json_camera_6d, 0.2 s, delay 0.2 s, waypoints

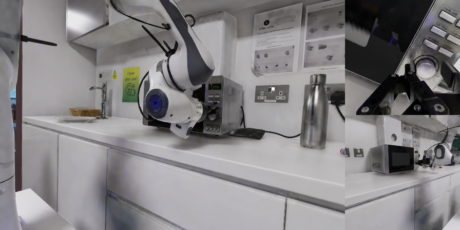R 149 -3 700, 55 7 83, 79 -36 -49, 45. Camera 120, 4 -100 -4
{"arm": {"position": [0.149, -0.003, 0.700], "rotation": [-0.268, -0.929, 0.255, 0.791, -0.363, -0.493], "gripper": 0.045}}

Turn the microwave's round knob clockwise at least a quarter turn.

{"arm": {"position": [0.156, 0.004, 0.707], "rotation": [-0.261, -0.926, 0.272, 0.795, -0.366, -0.483], "gripper": 0.044}}
